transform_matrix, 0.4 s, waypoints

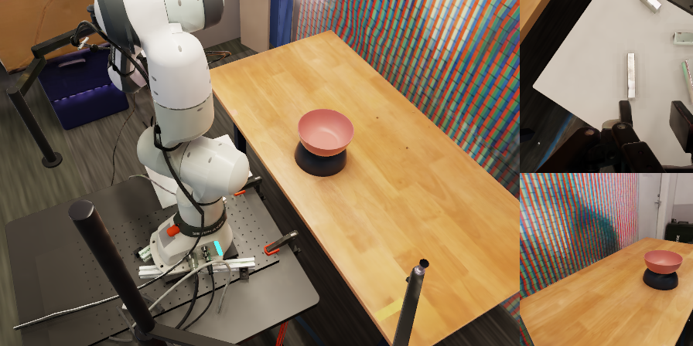R 75 332 97, 27 -38 -89, -82 -58 0, 32. Camera -118 -618 1079, 25 56 -79, 91 -41 0
matrix: 0.514 -0.816 0.266 0.075 -0.724 -0.579 -0.375 0.332 0.460 0.001 -0.888 0.097; gripper: 0.032

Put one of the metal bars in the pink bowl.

matrix: 0.507 -0.821 0.263 0.108 -0.728 -0.571 -0.379 0.286 0.461 0.001 -0.887 -0.009
